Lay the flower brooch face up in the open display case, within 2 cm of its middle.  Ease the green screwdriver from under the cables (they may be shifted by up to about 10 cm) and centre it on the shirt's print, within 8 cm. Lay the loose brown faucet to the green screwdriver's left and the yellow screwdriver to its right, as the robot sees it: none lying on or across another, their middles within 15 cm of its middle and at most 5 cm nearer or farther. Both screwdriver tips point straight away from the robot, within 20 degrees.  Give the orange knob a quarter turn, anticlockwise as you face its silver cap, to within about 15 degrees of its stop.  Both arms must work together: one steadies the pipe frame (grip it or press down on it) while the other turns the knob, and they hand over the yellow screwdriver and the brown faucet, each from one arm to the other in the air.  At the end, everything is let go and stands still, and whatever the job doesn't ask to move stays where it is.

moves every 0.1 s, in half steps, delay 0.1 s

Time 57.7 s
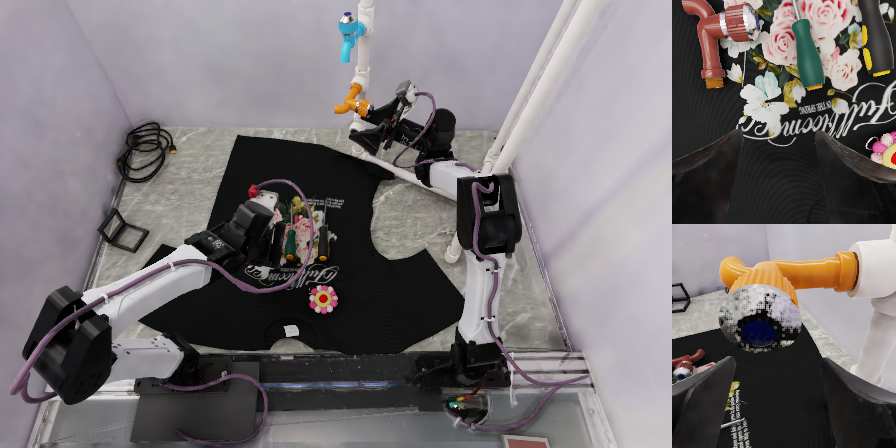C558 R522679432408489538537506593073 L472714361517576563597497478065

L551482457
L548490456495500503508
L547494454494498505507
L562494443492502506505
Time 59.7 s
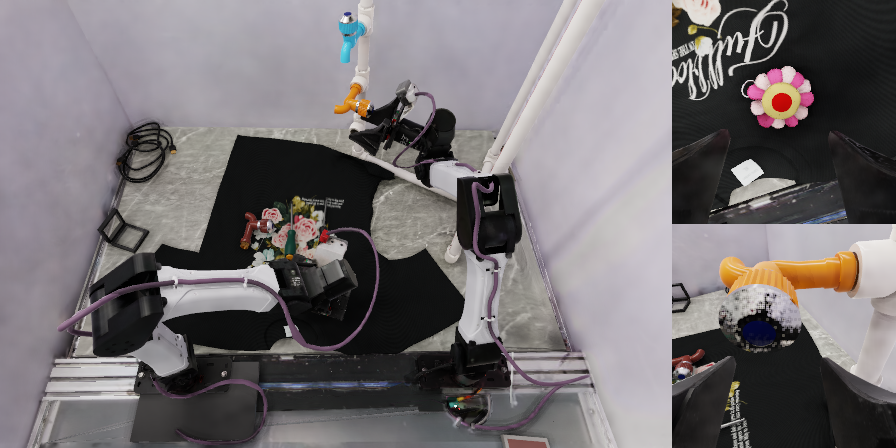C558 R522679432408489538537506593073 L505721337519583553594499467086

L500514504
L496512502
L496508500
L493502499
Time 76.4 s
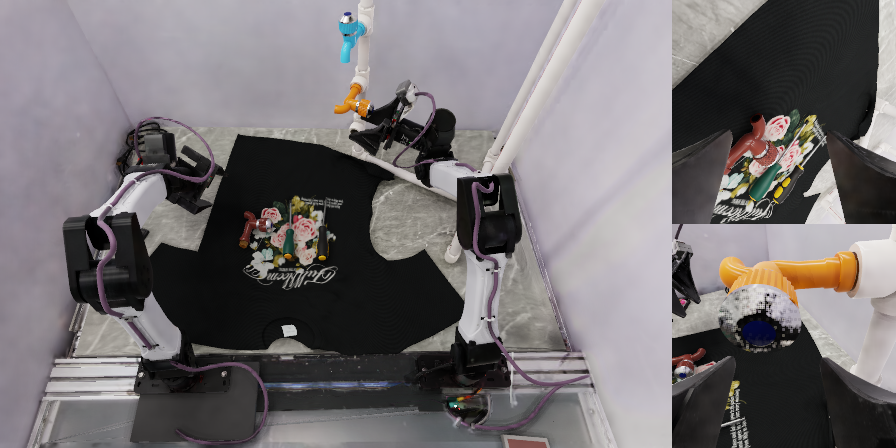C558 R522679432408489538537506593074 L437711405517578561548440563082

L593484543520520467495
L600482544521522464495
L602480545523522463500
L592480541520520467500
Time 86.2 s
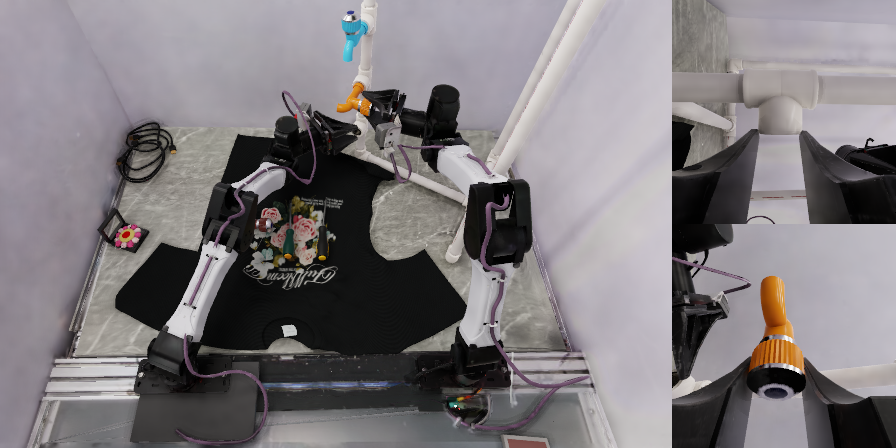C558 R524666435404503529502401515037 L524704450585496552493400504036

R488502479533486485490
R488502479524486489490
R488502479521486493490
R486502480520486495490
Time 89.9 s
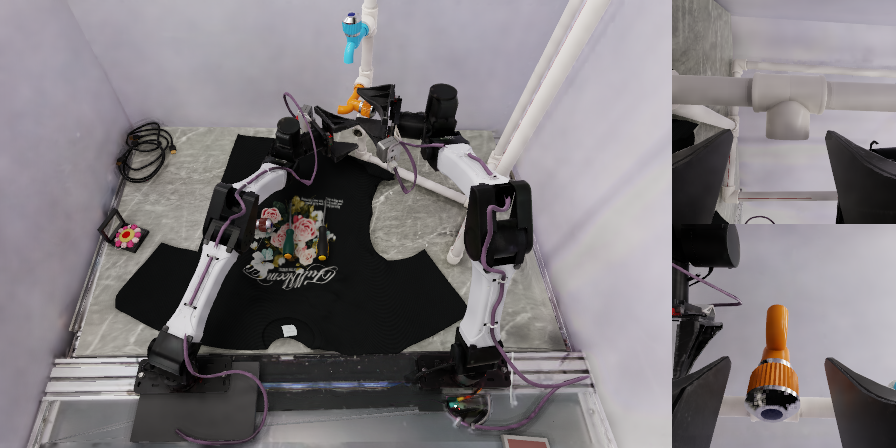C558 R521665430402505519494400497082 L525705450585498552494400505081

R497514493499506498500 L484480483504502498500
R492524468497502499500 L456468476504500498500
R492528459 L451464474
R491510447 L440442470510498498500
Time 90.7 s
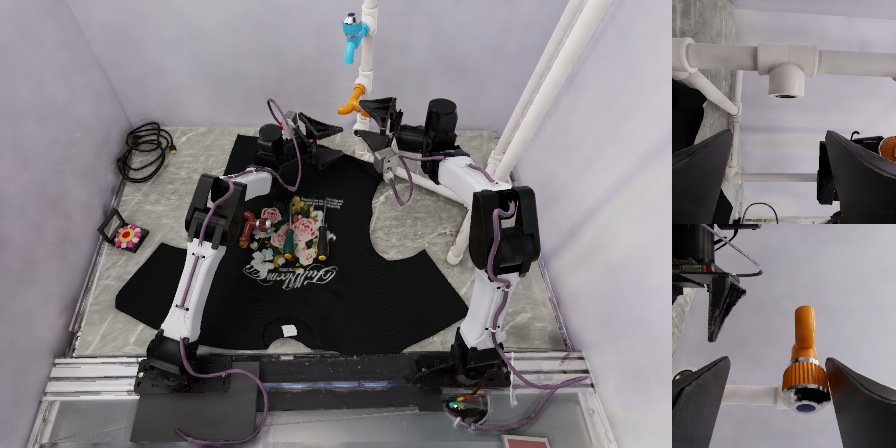C558 R523671426404508526492400503083 L514705443586498552494400505081

R492476459510494502500 L486482474
R493472461510494502500 L488488475
R492468464512494503500 L488486479
R493466466512494503500 L487480482502498499500
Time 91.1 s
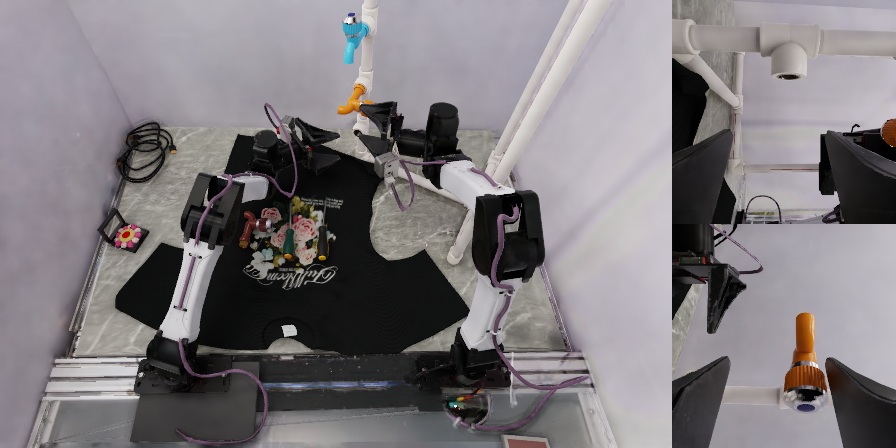C558 R523671423404508526492400504083 L512707438586497550494400504081

R493468466512494503500 L486472484
R493470466512494501500 L487472486
R493470466512494501500 L487474486504498498500
R493474470512494501500 L490474492
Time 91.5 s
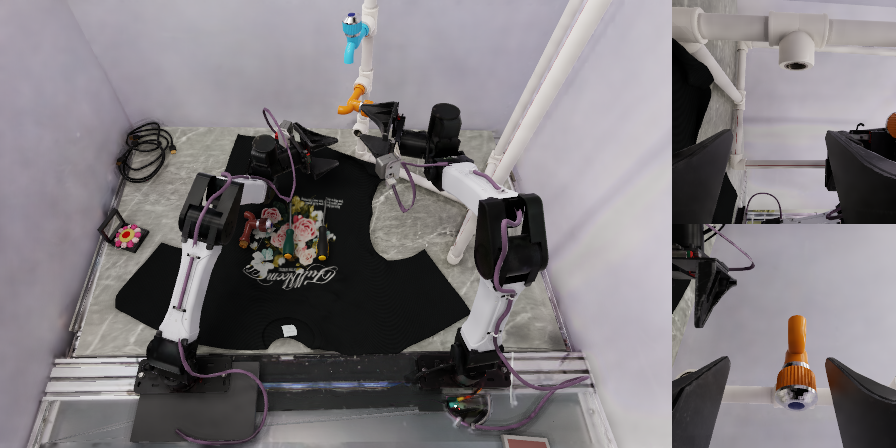C558 R524669421404508526493400503083 L511708436586498550494400505081

R490478474510494502500 L490476493
R490484478509494500500 L494472496
R490486478509494500500 L495472498
R490486478509494500500 L495472498
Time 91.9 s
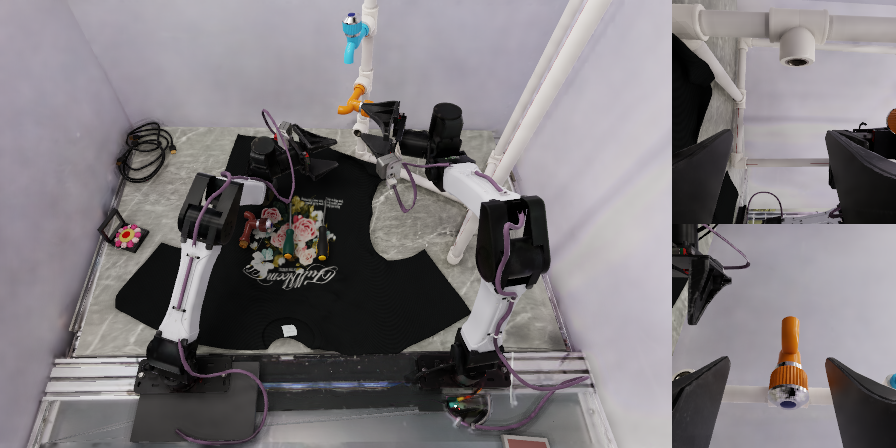C558 R524668420404507526493400502083 L511708435586497550494400504081

R490486478509494500500 L495472498
R491486480509494500500 L495474498
R493486485510494502500 L496482502
R496488491507496501500 L496496502
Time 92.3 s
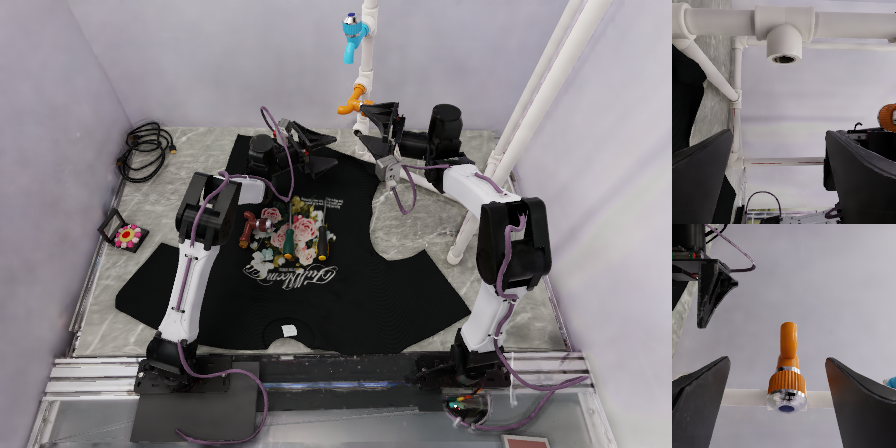C558 R523667418403507525493400501083 L511704435586496550494400503081

R498496496 L499512503
L499516503
L501514502
L501514502
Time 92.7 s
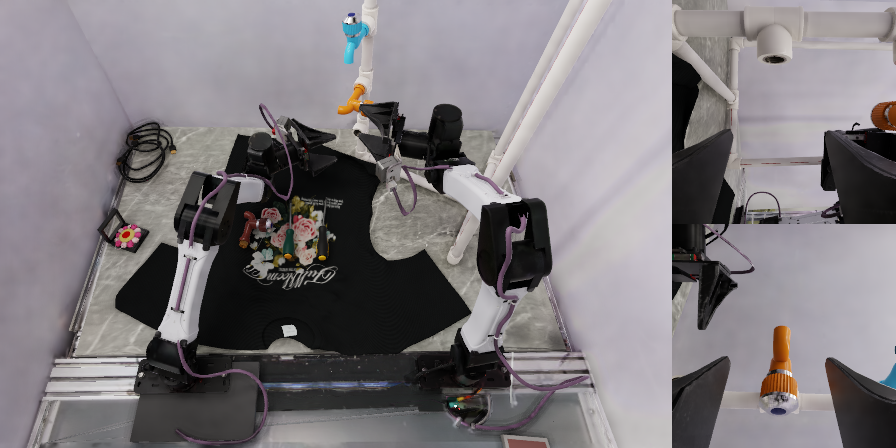C558 R523666418403506524493400498083 L510703435586495551494400502081

L501514502
L501514502
L501512502
L500512500
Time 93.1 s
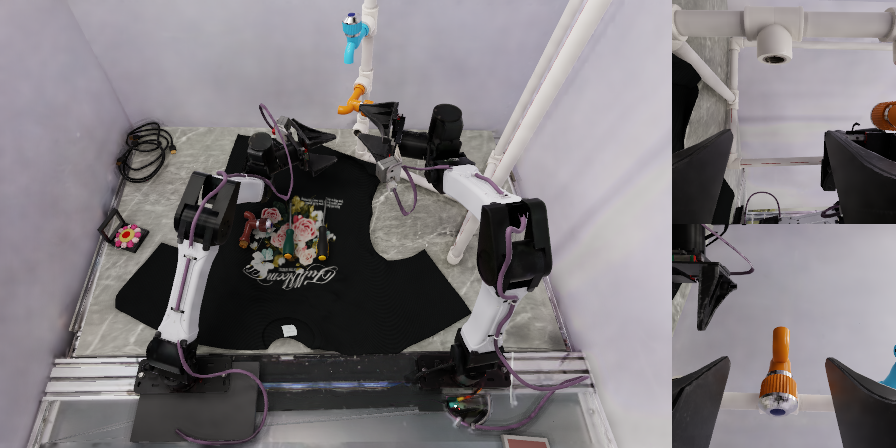C558 R523666418403506523494400498083 L510703435586495551494400502081

L500512500
L500512500
L500512500
L500510500
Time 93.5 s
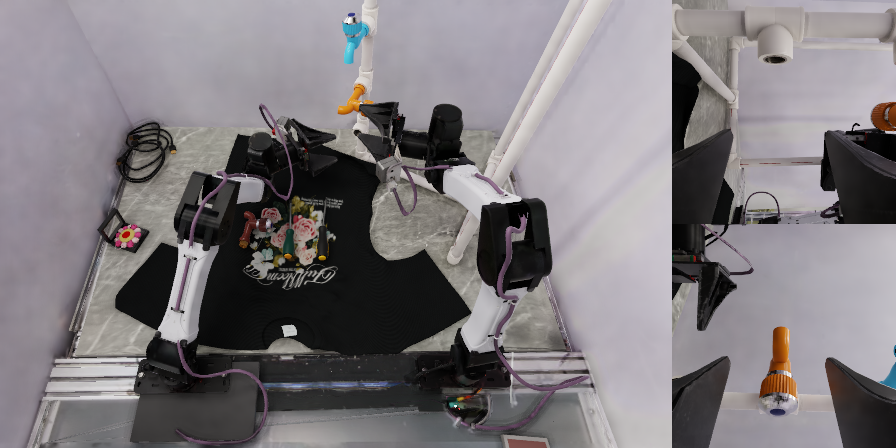C558 R523666418403506523494400498083 L510703435586496551494400502081

L500510500
L500510500
L500510500
L500508500
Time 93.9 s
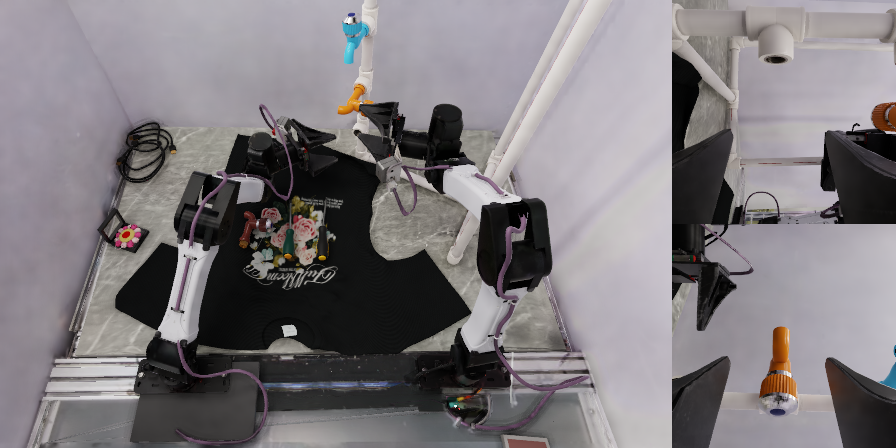C558 R523666418403506523494400498083 L510703435586496551494400503081

L500508500
L501508502
L501508502
done
